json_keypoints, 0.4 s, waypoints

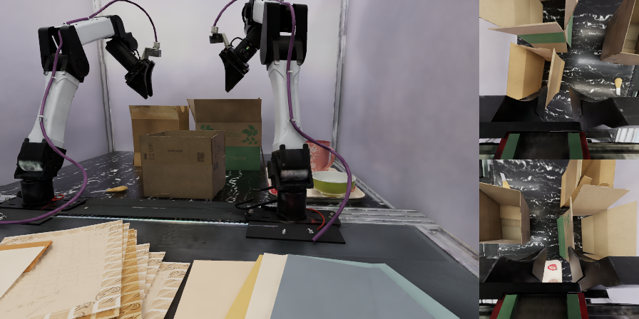R 351 -112 313, 16 72 -67, 97 1 24, 46. L 407 198 291, 24 -64 -73, -97 -14 -20, 48. Camera -557 -257 250, 97 12 -20, 12 -99 0
{"right": {"points": [331.6, -198.0, 393.6, 319.2, -111.8, 304.6, 383.4, -111.4, 320.7]}, "left": {"points": [377.4, 274.5, 378.0, 373.6, 192.8, 283.8, 439.9, 202.3, 297.7]}}

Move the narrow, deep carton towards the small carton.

{"right": {"points": [358.4, -186.0, 384.1, 354.5, -103.1, 291.2, 416.8, -99.5, 316.0]}, "left": {"points": [398.3, 278.4, 367.6, 394.0, 195.8, 274.2, 458.1, 194.6, 297.1]}}
